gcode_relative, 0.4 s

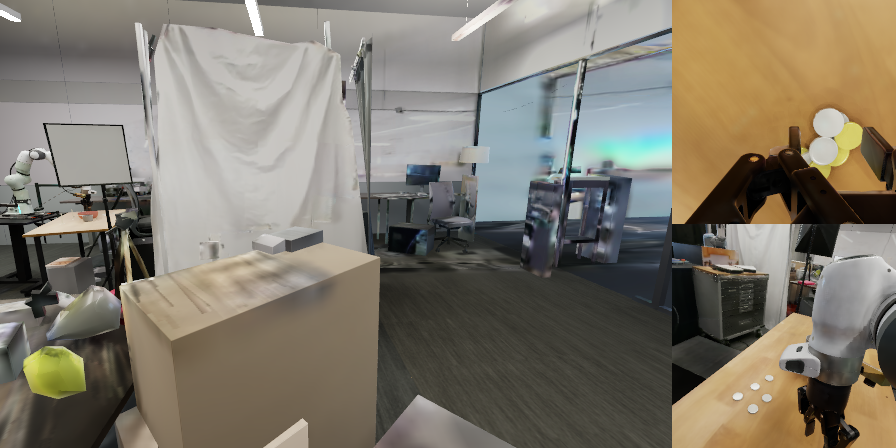R 476 189 60, -13 3 -99, -94 30 13, 46. Camera 2899 -3476 615, 7 98 -20, 100 -7 0

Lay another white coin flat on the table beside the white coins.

G91 G1 X0.0 Y0.3 Z-22.0 A0.2 B0.0 C0.0 S45.8
